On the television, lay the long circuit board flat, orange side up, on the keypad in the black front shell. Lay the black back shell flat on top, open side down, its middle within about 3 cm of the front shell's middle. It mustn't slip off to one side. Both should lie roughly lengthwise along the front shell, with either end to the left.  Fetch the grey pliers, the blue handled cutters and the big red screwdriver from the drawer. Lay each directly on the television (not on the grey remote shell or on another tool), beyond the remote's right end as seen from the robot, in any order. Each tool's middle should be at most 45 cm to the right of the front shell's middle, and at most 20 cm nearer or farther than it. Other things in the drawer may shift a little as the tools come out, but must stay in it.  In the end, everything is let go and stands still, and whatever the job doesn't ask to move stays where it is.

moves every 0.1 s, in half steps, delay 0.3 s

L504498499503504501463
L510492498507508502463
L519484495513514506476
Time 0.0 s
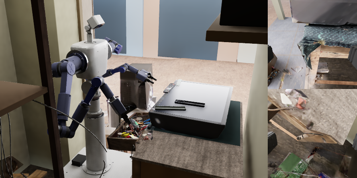C521 R491678584555581480520463409082e403688575 L544685790586539468466499406082e408691843

L527478492518520508492
L535470490522524507500
L535470490522524509500
L535468490522526509500
L537468491524526508500
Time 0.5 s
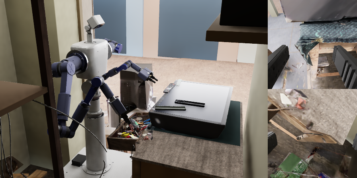C521 R491678583555581480520463409082e403688575 L548684789579549462454505411047e427694854

L537470491524526508500
L535470492522526509500
L535468492522524507500
L535468490522524507500
L535470490522526509500
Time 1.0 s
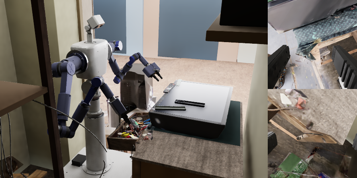C521 R491678583555581480520463409082e403688575 L556678785562565456433516428045e470690866

L536468489522526509500
L535468490520526510500
L535468490520526510500
L534470488522524509500
L532470488522524509500
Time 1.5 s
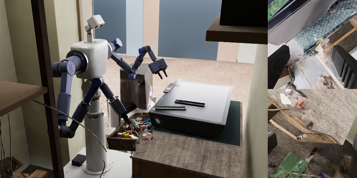C521 R491678583555581480520463409082e403688575 L564673782544580458416521451045e501677864

L532470488520526510500
L532470488520526510500
L531470487522526509500
L531470487523526511500
L532470488521526511500
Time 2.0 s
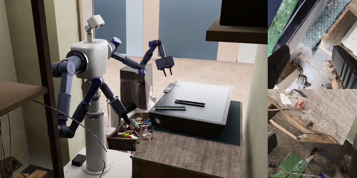C521 R491678583555581480520463409082e403688575 L573667780526591468405519477045e522663854

L532470488520526510500e547426464
L532472488522526509500e543420467
L533470490522524509500
L528470490520524510500
L526472489519522510500
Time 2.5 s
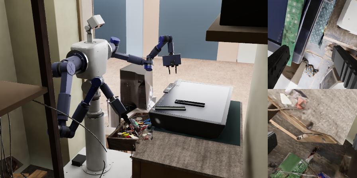C521 R491678583555581480520463409082e403688575 L581662777510598483401511504045e535647842

L520478491513516506500e518440474
L512484493510510503500e512450491
L506490500504504501500
L502492499
L500496500
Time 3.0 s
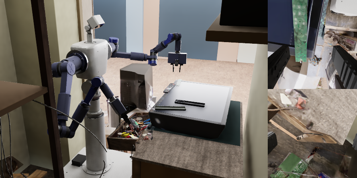C521 R491678583555581480520463409082e403688575 L587657774500600499403500524045e542632832

L498496501
L498496501
L500496500
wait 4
L511532496500502500500e497512499
L533592490500506500500e492536496
L536606493e490542497
L516556498e495522498
L502512499
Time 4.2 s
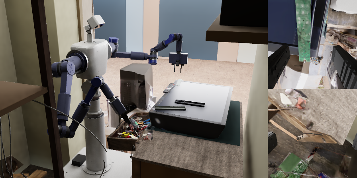C521 R491678583555581480520463409082e403688575 L590661774500600499404500527045e543630832

hold
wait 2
L500518500e498508501
L501550497e492524503
L501556497e492526503
L497530499e496514501
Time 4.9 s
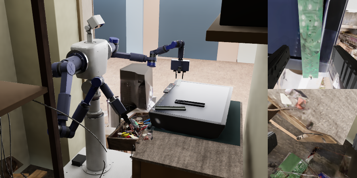C521 R491678583555581480520463409082e403688575 L593672773499600500404500527045e541636832

L498506501
hold
hold
hold
L500504500
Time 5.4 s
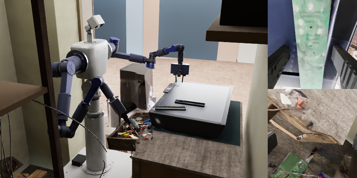C521 R491678583555581480520463409082e403688575 L593679772499600499404500528045e540639832

L500506500
L500508500
L500504500
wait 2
L500498500
L500496500
hold
R500500500500500500468 L500500500500500500474
R500500500500500500468 L500500500500500500474
R500500500500500500480 L500500500500500500485
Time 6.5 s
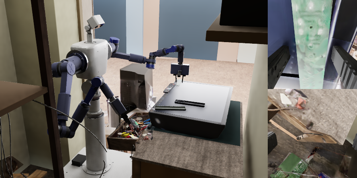C521 R491678583555581480520463409082e403688575 L593680772500600499404500528045e540640832

R500500500500500500494 L500500500500500500489
L500500500500500500489
L500500500500500500489
hold
hold
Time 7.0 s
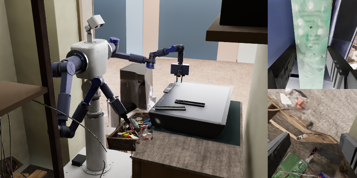C521 R491678583555581480520463409052e403688575 L593680772500600499404500528030e540639832

R506496504 L499494498
R510490509 L499486498
R522476520508498497500 L498470484493498505490
R534466528513496495500e545478490 L495458470488494509490
R543458538521494494500e550474491 L494448447481492513490
R547452542527490492500 L492444431476490515490
R550448546531490491500 L489440423473488518490
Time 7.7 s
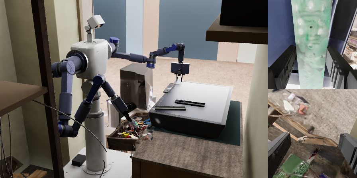C521 R494675586556581483520466408052e409687576 L593676771497600497404498526030e541638831

R550448546533490490500 L489440421471488519490
R550448546533490490500e546484509 L490438421471488519490
R550448546533490492500e541482507 L491440422473490518490
R550448546533490490500 L490440421473490518490
R551448547533490490500 L490440421471488519490
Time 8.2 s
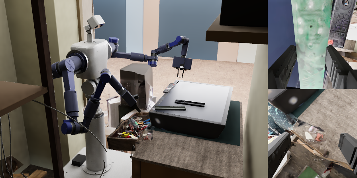C521 R506663598562578509527490404052e423683579 L590661752483595473402487517030e544632821

R550448546533490490500 L489438421471488519490
R550446546533490490500 L489440421471488521490
R550448546533490492500e539490533 L489440421471488521490
R550446546533490492500e538490533 L491438422473488518490
R549446546533490490500 L491440422473490518490
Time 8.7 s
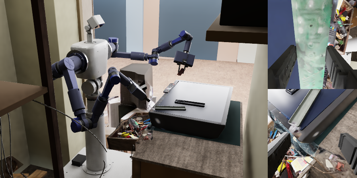C521 R520649610566565537536516408052e435680586 L588646731472580447404474511030e545627812

R549446546533490490500 L489440421471490519490
R549448546533490490500 L489440423471488519490
R549448546533490490500 L489442423473488518490
R549446546533490492500 L489442423473488520490
R549446546533490492500 L489440423471488521490
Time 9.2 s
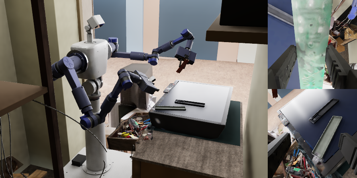C521 R533636622566545560546540420052e445677596 L586629710467557425409459510030e544627805

R549446546533490490500 L489440423471488519490
R550446544533490490500 L489442423473490518490
R550446544535490490500 L489442423473490518490
R549446546535490490500 L489440423471488519490
R549448546533490492500 L489440423471488521490
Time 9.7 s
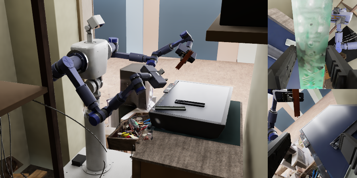C521 R546622633562519576556557440051e454674610 L583613690469529410417446512030e542632798

R548446544533490492500 L489442423471488521490
R545448541531490491500 L489444428473490518490
R542452540529490492500 L491450433476490517490
R532464529521494494500 L493464451483492512490
R519476518514496497500 L493476469488496507490
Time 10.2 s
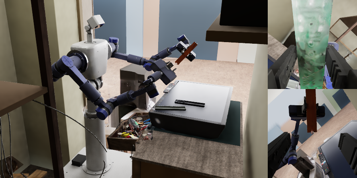C521 R560608645556489582566567465051e461668623 L581596669477499403426436518030e538638788

R507488508506498500500 L494488483493500505490
R501496504 L499496496
hold
hold
hold
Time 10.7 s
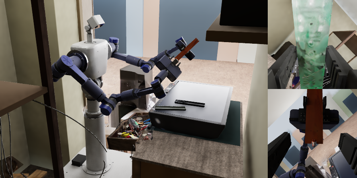C521 R565602650551475582569568477051e465663630 L580589660482485403431432523030e535640781

R516492522e507488502
R543478565496496501500e517468507
R546476575494496502500e521462505
R522486539e510482503
R503496509
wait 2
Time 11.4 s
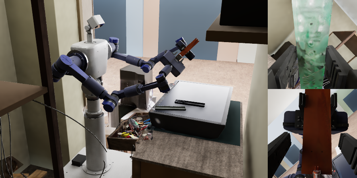C521 R572597661550477583569569477051e468658631 L580589660482485403431432523030e535640781

hold
R500500500500500500468
R500500500500500500468
R500500500500500500480
R500500500500500500490
R500500500500500500490
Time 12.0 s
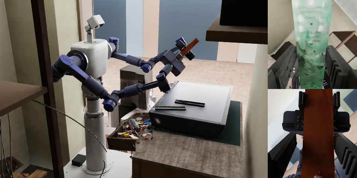C521 R573597661550477583569569477035e468658631 L580589660482485403431432523030e535640781

R500500500500500500490
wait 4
L499500498500500500540
L500502500500500500540
L500500500500500500531
L500500500500500500514
hold
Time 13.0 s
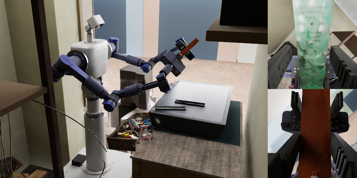C521 R573597661550478583569569477030e468658631 L580589660482485403431432524049e535640781

hold
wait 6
L507510512501500504500e502506510
L527536552501504515500e507520531
L551568605502510529500e509536561
L567592655502514542500e509550588
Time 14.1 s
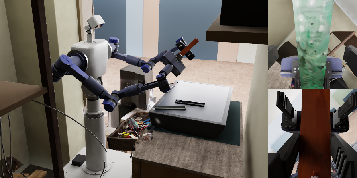C521 R573597661550478583569569477030e468658631 L580589660482485403431431523071e535641783

L565602698497516546500e503562609
L555602729494516547500e494568625
L539594750488516545500e484564633
L520580756486514537500e475556632
L503564743486512531500e470546622
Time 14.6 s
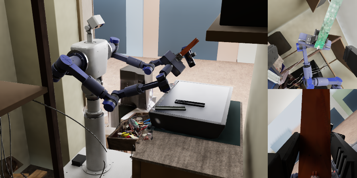C521 R573597661550478583569569477030e468658631 L593609697476478406459414531071e536652802

L490548712487510522500e467532603
L485532665490508514500e474520580
L489516600494504506500e483510547
L497506537e492504518
L500502506
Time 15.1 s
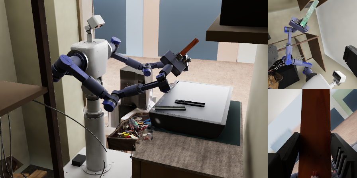C521 R573597661550478583569569477030e468658631 L595625759473459413489411545071e530664832

hold
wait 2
R506508521494498500490e503494501
R520534578476492498490e511476507
R529574645449486495490e521456511
R525614687428480490490e525438516
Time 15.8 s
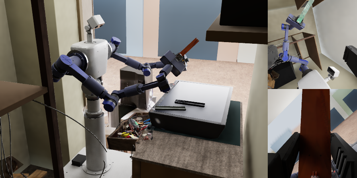C521 R573598662550478584569569476030e469657632 L594627767473457414491412547071e528665837

R512654687411474483490e526426518
R497684652401470480490e526420518
R489692593401468480490e522422520
R487676534411470483490e515430518
R490636495429474487490e511444513
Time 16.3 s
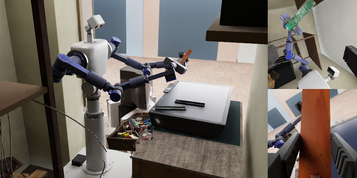C521 R578628701535528589581539456030e473644635 L594627767473457414491412547071e528665837

R494580483457484492490e505466509
R499526492483496495490e501490502
R499504498
hold
hold
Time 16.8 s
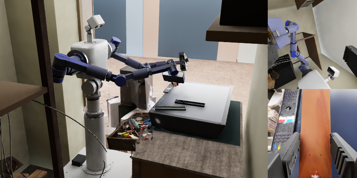C521 R575663708524574563593502462030e477630638 L594627767473457414491412547071e528665837

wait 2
R486514514493500505490e500498506
R451546546481502511490e493512517
R420570567471502513490e489528521
R429560556475500507490e490526514
R466528525490498502490e495514504
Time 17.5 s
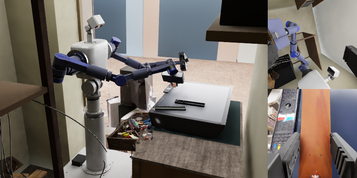C521 R573665710524577559592501461030e476631639 L594627767473457414491412547071e528665837

R493506505
hold
hold
hold
R500500500500500500535
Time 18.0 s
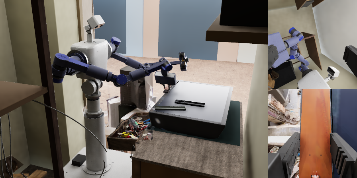C521 R562674719520585549592501461030e475635642 L594627767473457414491412547071e528665837

R500500500500500500534
R500500500500500500523
R500500500500500500506
hold
hold
hold
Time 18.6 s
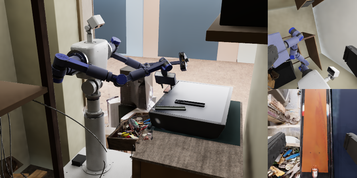C521 R562674719520585549592501461063e475634641 L594627767473457414491412547071e528665837

R499494498
R499486496
R505472483500506500500
R509460473500510500500
R520454456499516498500
R530450442499524498500
R533454437500526500500
R533458439500526500500
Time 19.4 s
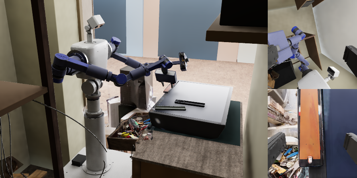C521 R563668715523585548590501456063e476633639 L594627767473457414491412547071e528665837

R525470457499520498500
R515478471499512498500
R508490487
R502498495
hold
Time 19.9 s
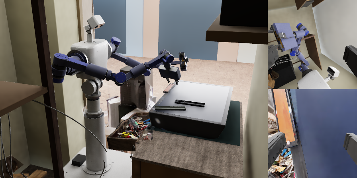C521 R570658702532585542579501438063e477629632 L594627767473457414491412547071e528665837

hold
R501502497498502501500e501498502
R507506489499510503500e501500502
R511514479498520505500e499504503
R516520469496528506500e499506503
R521526458496536506500e498508501
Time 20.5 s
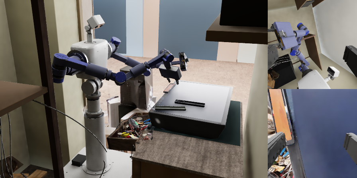C521 R571657700534585540576500436063e477629632 L594627767473457414491412547071e528665837

R525528451496542506500e498510501
R525528444495546504500e497512503
R525526440496550501500e497514503
R526526435496554501500e497512503
R525524434496554499500e498510505
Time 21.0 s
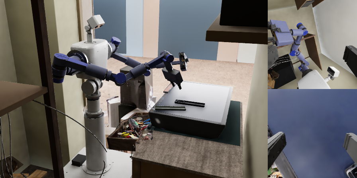C521 R577663689539588525551502414063e477630632 L594627767473457414491412547071e528665837

R523520434496552495500e497512503
R519516436498550494500e496514501
R516512439499548492500e497512503
R514508444499544492500e496510501
R512506451499536492500e497508503
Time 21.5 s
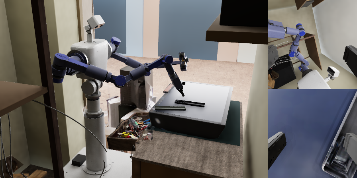C521 R583669672547588501503499400063e476633633 L594627767473457414491412547071e528665837

R508504459499530492500e499508503
R506504470500522494500e499506503
R504502482499512496500e499502503
R502500493e500500500
hold
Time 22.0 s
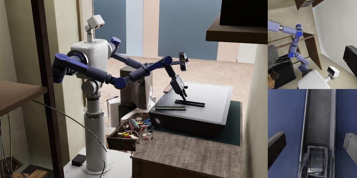C521 R586671659551585483468500405063e475636634 L594627767473457414491412547071e528665837

hold
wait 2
R513514495e501496508
R533540490e503488525
R533546492e503486526
R515524499e501490515
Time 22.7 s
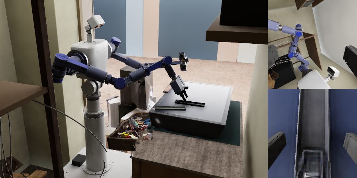C521 R587672657551584481465500406063e475636634 L594627767473457414491412547071e528665837

R503504501
hold
hold
hold
R500500500500502500476
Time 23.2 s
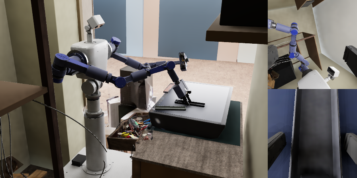C521 R592678656551584481465500406063e476634638 L594627767473457414491412547071e528665837

R500500500500502500476
R500498500500500500487
R500500500500500500492
R500500500500500500492
R499500498500500500492
R500492500
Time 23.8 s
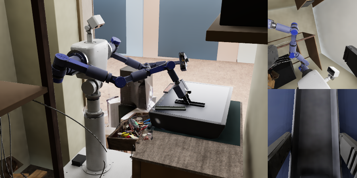C521 R592678656551584481464501407047e476634638 L594627767473457414491412547071e528665837

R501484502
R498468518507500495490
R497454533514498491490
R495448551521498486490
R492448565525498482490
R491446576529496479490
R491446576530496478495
